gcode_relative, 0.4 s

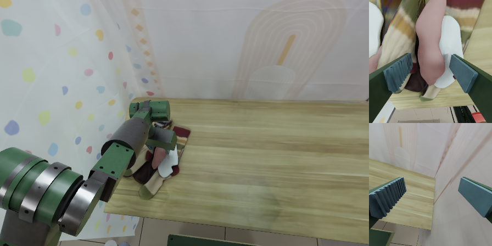R 263 -469 351, 92 1 -40, 13 -95 28, 86. L 474 228 55, 1 0 -100, -14 -99 0, 62. Camera 221 16 817, 42 15 -89, 11 -99 -12

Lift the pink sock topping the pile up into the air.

T2 G91 G1 X-0.1 Y-0.7 Z-16.4 A-0.1 B-0.2 C0.2 S57.0
